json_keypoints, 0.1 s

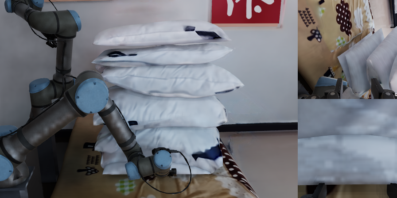R 653 -162 30, 7 71 -70, 100 -10 0, 88. L 99 571 528, 67 -32 -67, 61 -29 74, 46. Camera 487 -1535 950, 7 93 -35, 100 -8 0
{"right": {"points": [645.6, -246.6, 114.1, 599.9, -156.5, 29.8, 707.0, -166.8, 29.5]}, "left": {"points": [18.5, 609.9, 608.9, 118.7, 561.8, 553.0, 78.7, 580.9, 503.9]}}

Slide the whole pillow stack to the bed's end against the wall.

{"right": {"points": [645.4, -228.2, 112.8, 599.7, -138.0, 28.7, 706.8, -147.9, 28.6]}, "left": {"points": [18.2, 610.1, 608.8, 118.5, 561.9, 553.1, 78.4, 581.0, 503.8]}}
